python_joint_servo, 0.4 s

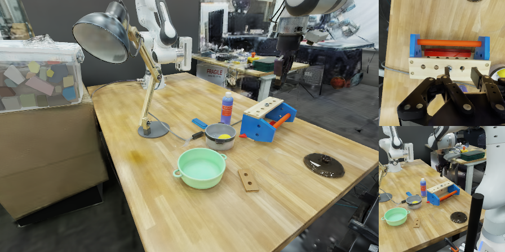R joints -4 14 -7 -114 1 128 -22, 581 -116 242, -2 -2 -100, -17 99 -2, 44. Camera 228 597 449, 69 -52 -50, -60 -80 0
arm.servo_j([-0.076, 0.252, -0.120, -1.992, 0.017, 2.230, -0.392])
arm.gripper.move(0.044)

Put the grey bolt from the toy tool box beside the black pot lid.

arm.servo_j([-0.091, 0.378, -0.111, -1.895, 0.065, 2.275, -0.460])
